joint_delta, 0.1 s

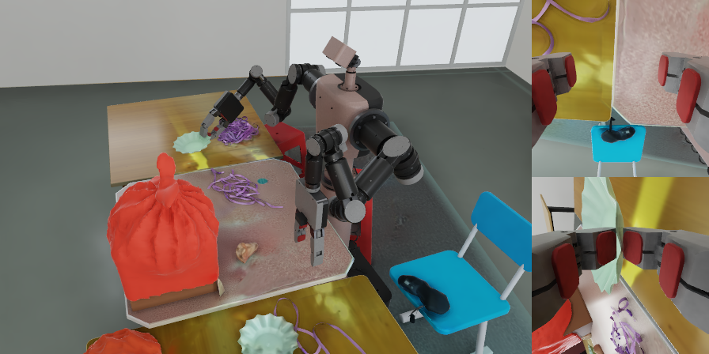R joints -81 69 -36 108 58 -101 -139, 468 -590 85, 77 27 -58, -54 -19 -82, 9. L joints -148 -73 116 -114 -71 147 -72, 343 420 159, -1 -1 -100, 2 -100 1, 106. Camera 877 1473 1264, -28 -78 -56, -94 34 0

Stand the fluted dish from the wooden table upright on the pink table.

R512501455499501514506499 L500500500500500500500499
